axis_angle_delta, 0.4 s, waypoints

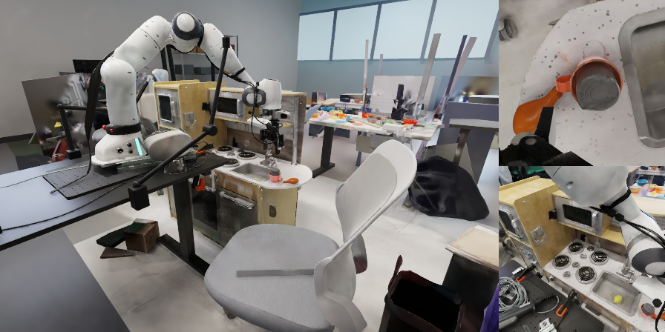R 524 -378 160, 0 0 -100, 20 98 0, 88. Camera -438 -1121 557, 69 63 -36, 68 -73 0

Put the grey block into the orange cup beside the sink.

position: 0.2 -0.1 0.2; rotation: 0.47 0.62 -0.63 0.3; gripper: 8.8
